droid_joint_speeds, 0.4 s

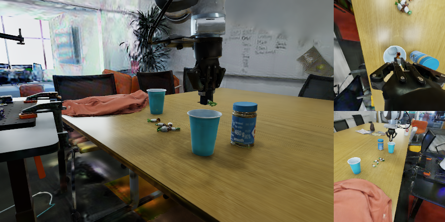R joints -12 39 -16 -107 17 146 42, 565 -298 157, 2 -1 -100, 99 14 2, 18. Camera 158 -759 267, 50 83 -23, 86 -51 0

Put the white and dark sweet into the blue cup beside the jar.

[0.00, 0.00, 0.00, 0.01, 0.00, -0.01, 0.00, 1.00]
